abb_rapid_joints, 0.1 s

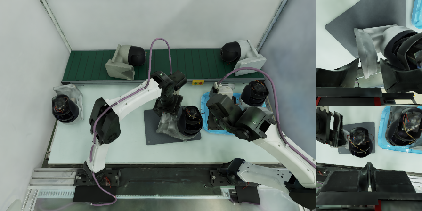R joints 48 56 69 -69 22 40, 172 -176 241, 64 14 -76, 7 -99 -12, 0. L joints -49 119 110 -72 0 -30, 253 -13 131, 11 -13 -99, -34 -94 9, 59. Camera -175 8 951, 51 2 -86, 1 -100 -2
T_ROB_R: MoveAbsJ [47.6,56.2,69.3,-68.5,22.0,39.8], vmax, fine, tool0;
T_ROB_R: g_MoveTo 0.0;
T_ROB_L: MoveAbsJ [-49.2,118.6,109.7,-71.8,0.1,-29.8], vmax, fine, tool0;
T_ROB_L: g_MoveTo 58.5;

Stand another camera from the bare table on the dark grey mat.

T_ROB_R: MoveAbsJ [47.7,55.8,70.3,-68.7,20.3,38.6], vmax, fine, tool0;
T_ROB_L: MoveAbsJ [-49.2,118.4,109.7,-71.7,-0.3,-30.3], vmax, fine, tool0;
T_ROB_L: g_MoveTo 54.4;
